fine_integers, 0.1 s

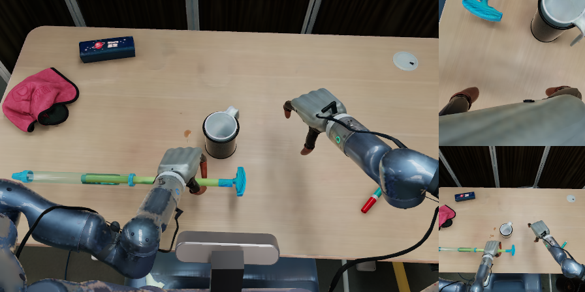R 418 -141 151, -11 30 -95, 94 33 0, 88, tips -7 77 136, -11 151 143, -20 84 86, -32 86 70, -46 89 58. L 311 64 79, -11 -51 -85, 99 0 -13, 16, tips -1 99 111, 16 112 136, 21 81 89, 33 83 69, 50 84 62. Camera 0 9 853, 47 3 -88, 7 -100 0
41812,-14149,15124,-16563,-23345,-2749,8804,-746,7681,13629,-1115,15063,14307,-1957,8414,8631,-3218,8587,7036,-4646,8907,5813,31059,6398,7932,19245,19962,-6707,1570,-85,9865,11136,1582,11250,13619,2145,8121,8937,3315,8320,6944,5005,8384,6235

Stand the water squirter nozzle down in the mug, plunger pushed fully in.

41816,-14168,15102,-16556,-23348,-2759,9396,-745,7720,13605,-1119,15046,14309,-1957,8414,8631,-3218,8587,7034,-4645,8907,5812,33807,5672,13876,18965,19043,-7549,0,-85,9864,11140,1581,11242,13617,2145,8120,8937,3314,8320,6942,5007,8383,6239
